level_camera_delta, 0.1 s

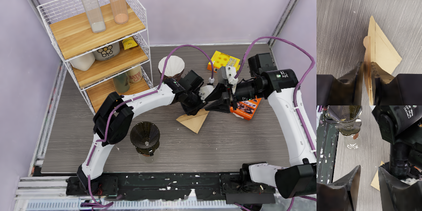R 137 658 381, -94 34 2, 0 -5 100, 30. L 123 885 477, 54 83 15, 31 -4 -95, 11. Camera 958, -3 87 50, 100 4 0

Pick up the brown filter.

R500500500500500500501 L480436499509496483496
